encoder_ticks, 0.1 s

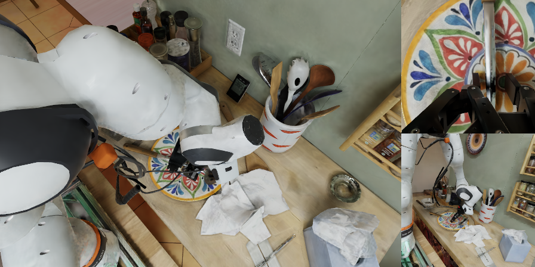R joints -14 6 4 -148 29 133 28, 359 4 25, -23 40 -89, 89 46 -2, 36. Camera 157 -259 824, 34 35 -87, 73 -69 1
1885,2114,2098,365,2380,3556,2363,36

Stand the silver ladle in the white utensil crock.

1883,2105,2101,349,2403,3564,2340,0
